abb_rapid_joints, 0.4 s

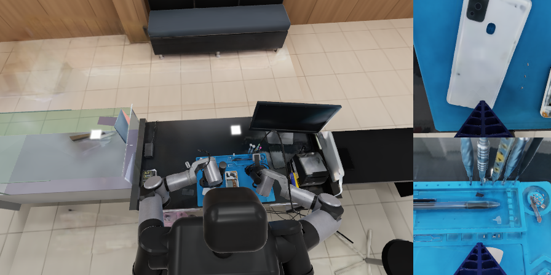R joints -30 -60 54 -113 -17 58 -20, 411 -254 31, 61 0 -79, 1 -100 1, 1. L joints -59 23 -60 -94 55 95 14, 292 10 50, 0 0 -100, 0 -100 0, 0. Camera 30 36 1225, 45 -1 -89, -5 -100 -1
T_ROB_R: MoveAbsJ [-30.1,-60.4,54.2,-112.6,-16.5,57.7,-20.1], vmax, fine, tool0;
T_ROB_R: g_MoveTo 0.8;
T_ROB_L: MoveAbsJ [-58.8,23.2,-60.2,-94.4,54.9,95.1,13.6], vmax, fine, tool0;
T_ROB_L: g_MoveTo 0.4;

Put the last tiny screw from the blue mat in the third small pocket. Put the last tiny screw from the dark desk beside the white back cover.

T_ROB_R: MoveAbsJ [-29.6,-58.6,54.1,-109.2,-15.1,55.2,-19.8], vmax, fine, tool0;
T_ROB_R: g_MoveTo 0.3;
T_ROB_L: MoveAbsJ [-62.3,13.5,-67.6,-85.8,53.8,90.2,8.0], vmax, fine, tool0;
T_ROB_L: g_MoveTo 0.0;
